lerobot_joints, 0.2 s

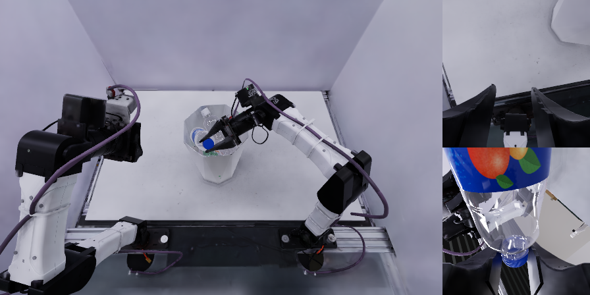R joints 36 100 97 -53 -69 88, 199 51 353, -38 88 -29, -65 -48 -59, 30. L joints -14 63 97 -85 -1 -1, 192 261 344, 63 -13 -77, -21 -98 -1, 47. Camera -111 9 854, 51 0 -86, 0 -100 0
{"right_j1.pos": 35.8, "right_j2.pos": 100.0, "right_j3.pos": 96.8, "right_j4.pos": -52.9, "right_j5.pos": -69.2, "right_j6.pos": 88.2, "right_grip.pos": 32, "left_j1.pos": -13.5, "left_j2.pos": 62.8, "left_j3.pos": 97.3, "left_j4.pos": -84.8, "left_j5.pos": -0.6, "left_j6.pos": -0.6, "left_grip.pos": 50}

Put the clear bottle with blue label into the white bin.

{"right_j1.pos": 35.8, "right_j2.pos": 100.0, "right_j3.pos": 96.2, "right_j4.pos": -52.7, "right_j5.pos": -68.1, "right_j6.pos": 88.6, "right_grip.pos": 0, "left_j1.pos": -13.5, "left_j2.pos": 62.8, "left_j3.pos": 97.3, "left_j4.pos": -84.8, "left_j5.pos": -0.6, "left_j6.pos": -0.6, "left_grip.pos": 51}
